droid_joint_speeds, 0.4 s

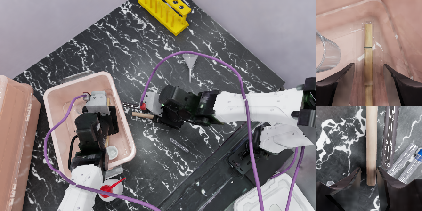R joints 28 87 39 -9 -6 -8, 273 -141 22, 42 35 -84, 62 -78 -1, 26. L joints -34 117 64 17 4 3, 419 10 30, 63 -51 -58, -63 -78 0, 48. Camera 152 6 776, 23 -20 -95, -66 -76 1

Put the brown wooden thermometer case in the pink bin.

[0.00, 0.08, -0.05, 0.13, 0.00, 0.00, 0.72, 0.00, 0.00, 0.00, 0.00, 0.00, 0.00, 0.48]
